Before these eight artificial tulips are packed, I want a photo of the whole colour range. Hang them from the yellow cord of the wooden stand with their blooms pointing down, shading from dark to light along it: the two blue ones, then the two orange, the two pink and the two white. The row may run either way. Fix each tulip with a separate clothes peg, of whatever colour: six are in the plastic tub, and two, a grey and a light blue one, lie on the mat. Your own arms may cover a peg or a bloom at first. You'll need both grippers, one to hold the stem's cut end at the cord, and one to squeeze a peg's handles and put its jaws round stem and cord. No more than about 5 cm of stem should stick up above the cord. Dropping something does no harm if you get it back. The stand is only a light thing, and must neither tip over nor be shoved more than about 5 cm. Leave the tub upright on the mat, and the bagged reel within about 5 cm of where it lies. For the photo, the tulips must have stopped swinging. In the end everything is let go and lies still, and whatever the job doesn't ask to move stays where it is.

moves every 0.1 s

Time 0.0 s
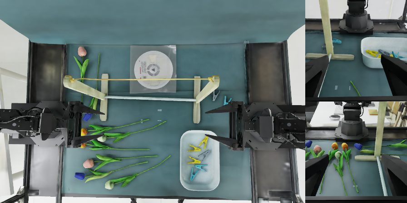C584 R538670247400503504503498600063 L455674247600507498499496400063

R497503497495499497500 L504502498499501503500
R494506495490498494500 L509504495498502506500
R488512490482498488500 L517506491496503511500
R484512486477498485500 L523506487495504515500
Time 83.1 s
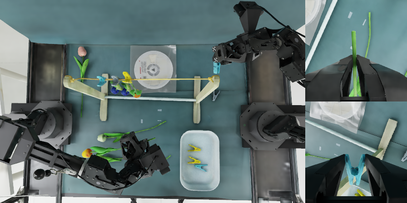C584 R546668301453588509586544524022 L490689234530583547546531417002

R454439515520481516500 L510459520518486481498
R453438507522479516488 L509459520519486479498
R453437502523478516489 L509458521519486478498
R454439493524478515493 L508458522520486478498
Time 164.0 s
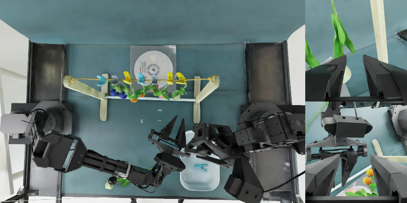C584 R522639227441575470420452536036 L519685252541510591590513458019

R515545459515469495500 L495538483484504516500
R515548461515469495500 L495536479483505516500
R515552463515468494500 L494534477482505516500
R516556466515468493500 L493531473481506515500
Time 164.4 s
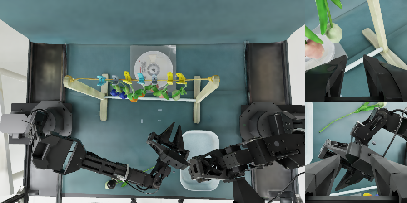C584 R526654213458584465412453492036 L517700246540536584584522451019

R517559469515469492500 L493527470480507513500
R519562473515469492500 L492523465479507512500
R521564476515469491500 L491521461478507512500
R524566481515469491500 L489518457477507512500
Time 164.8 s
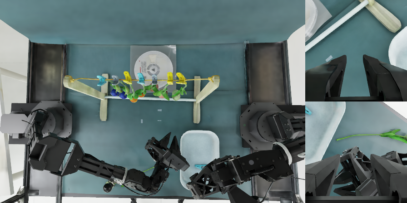C584 R532674203478592468420464451036 L513711235536562570576524440019

R525566485515469491500 L488515454476507511500
R527567489515469490500 L486513452475507510500
R529566492515469490500 L486511452475507510500
R531564496514469489500 L485511452476507509500
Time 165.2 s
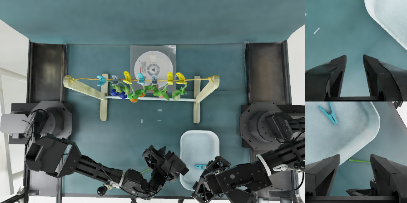C584 R540696198498598480443482420036 L508719220529584547568516429019

R532562498513468489500 L485511453476507509500
R530557502511472490500 L487512458479506508500
R528552503509475491500 L489513463481505507500
R523544504507482493500 L492514472486504504500
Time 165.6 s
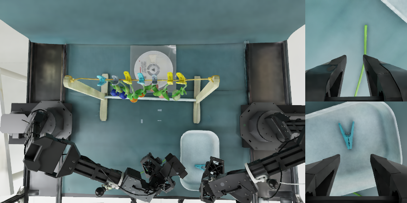C584 R548714197512599492472496404036 L504724207522595524563505422019

R518538505505487494500 L494517479490503503500
R512527505504492496500 L494517489495502503500
R509519505503496497500 L495516494498502502500
R508510505502498498500 L495513497
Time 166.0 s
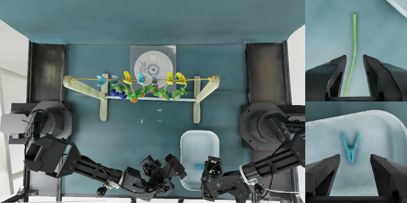C584 R550722197515599496479499402036 L503727204521596517562500421019

R508506505501498498500 L495510497
R507504505502498498500 L495508498
R507503505502498497500 L496507498
R507503505502499497500 L496507497
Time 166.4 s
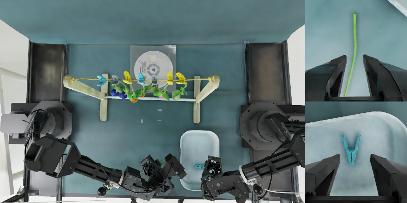C584 R551723197516599496480500402036 L503727204521596517561500421019

R507502504 L496507498
R505502504 L497505498
R504501503 L498504498
R502501502 L498502498
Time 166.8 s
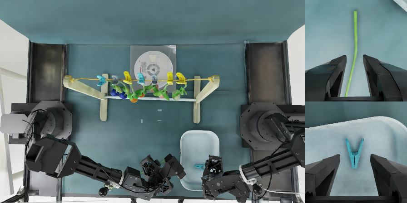C584 R552723198518598497480501402036 L502729204520596517561501421019

hold
hold
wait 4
R499509500 L503507503
R498519500 L507514505500499500500
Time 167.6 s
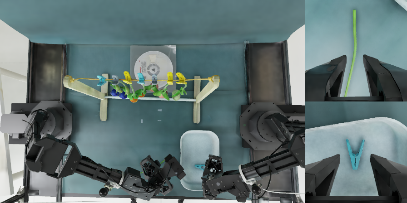C584 R552725198518598498481501402036 L502730203520597517560501420019

R497529500 L509523507
R496534500499501501500 L509527509
R497532500 L509524509500497499500
R498529500 L507521508
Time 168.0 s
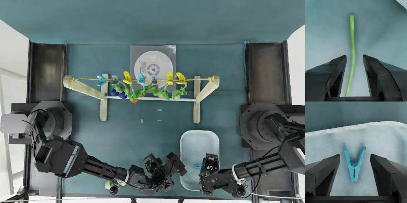C584 R552736198517599498481501402036 L504739204520597517560502420019

R498522500 L504517506
R499518501 L502514506
R499513501 L502510505
R499510501 L502508506
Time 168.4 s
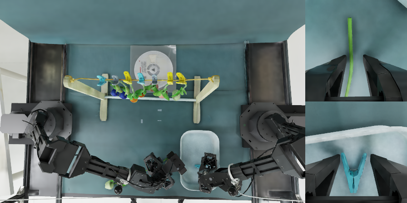C584 R552741198517599497481501402036 L505743204520597517560501420020

R499507501 L502505506
R499506501 L501505505
R499504501 L501503506
R499502501 L501503506
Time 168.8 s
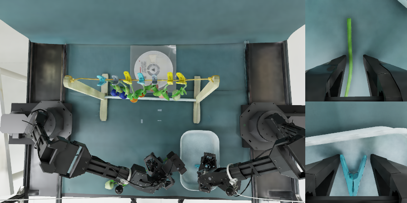C584 R551743198517599497481501402036 L505744204520596517560501420020

L500503505
L501503506
L500503505
L501503505
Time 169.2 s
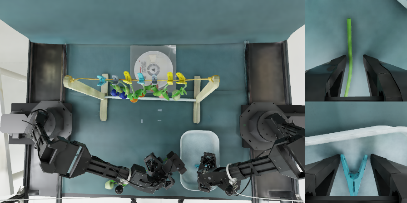C584 R551743198517599497481500402036 L505744204520596517561501421020

L501503506
L500504505
L500503505
L501502505
L500502505
L500504505
L500502505
L500503505
L500502505
L500500505
R500500500500500500490 L500500505
R500500500500500500490 L500500505
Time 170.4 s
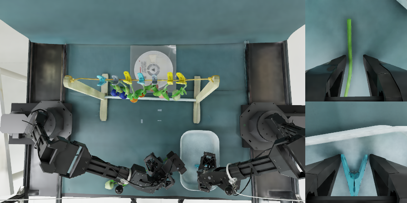C584 R551743198517599497480500402032 L505744204521596517561501421020

R500500500500501500493 L501500505
L500500505
L501500505
L501500505
R498498501501500503500 L500500505
R497496502502500507500 L500500505
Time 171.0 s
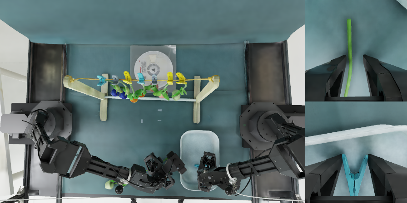C584 R551743199515599498479501402029 L505744204521596517561501421020

R493496503503500515500 L500500505
R491496503503499521500 L500500504
R490496502504497525500 L501500505
R489496502504497526500 L500500505
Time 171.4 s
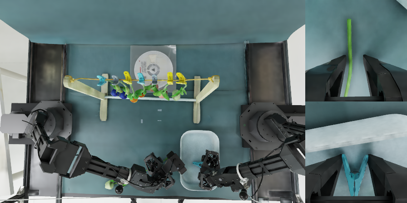C584 R548743202492600503477501403029 L505744204521596517561501421020

R491497500503496521500 L500500505
R493498499502496516500 L501500504
R496499499502497509500 L500500504
R498500498501497504500 L500500505
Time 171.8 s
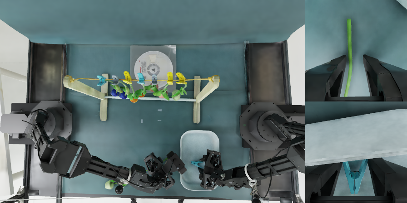C584 R546743202476597506478501402029 L505744204521596517561501421020

R499500498 L501500505
R500500497 L501500505
R500500497 L501500505
R500500498 L500500505
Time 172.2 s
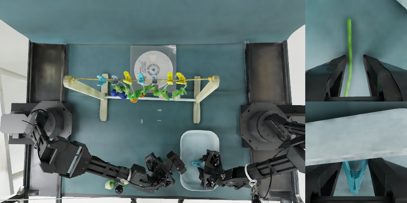C584 R545743202475597506479501402029 L505744204521596517561501421020

R500500497 L500500505
R500500498 L500500505
R500500498 L500500504
L501500505
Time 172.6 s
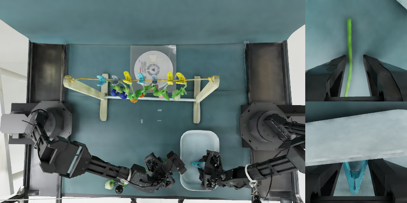C584 R546743202475597506480501402029 L505744204521596517561501421020

L500500505
L501500505
L501500505
L501500505
L500500505
L501499504
L501500505
L500500505
L501500504
R500500500500500500506 L501500504
R500500499500500500506 L500500504
L500500505
L500500505
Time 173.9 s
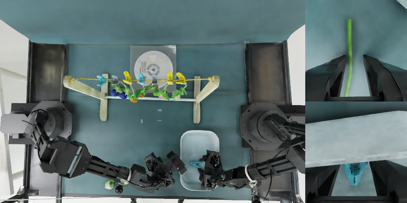C584 R546743202475597506480501402033 L505744204521596517561501421020

L500500505
L501500505
R500499500500500500486 L500500504500499501480
R500499500500500500486 L500500505500499501480
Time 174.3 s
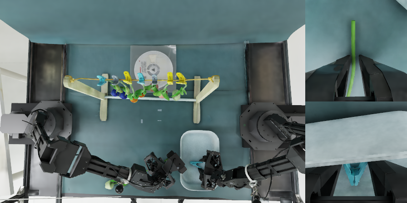C584 R546743202475597506480501402026 L505744205520596517562501421006

R500500500500500500490 L500500504500500501491
hold
hold
hold
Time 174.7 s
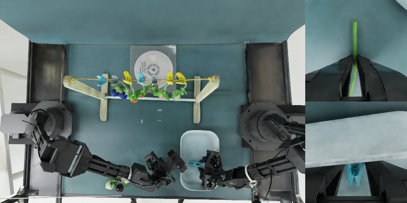C584 R546743202475597506480501402022 L505744205520596517562501421003

hold
R500492500 L498493498
R500485500 L497486498
R499465499 L494469495
R497450497 L493453489
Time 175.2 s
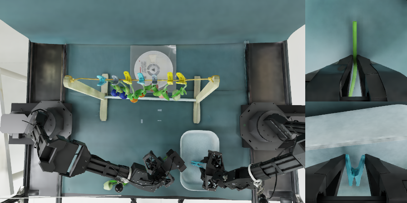C584 R546737202476597507480502402022 L503741207516597519563505422003

R497439497 L493443485499501497497
R497435498 L493441482498502496497
R498455498 L497456483498502496497
R498477498 L500471485498503496497
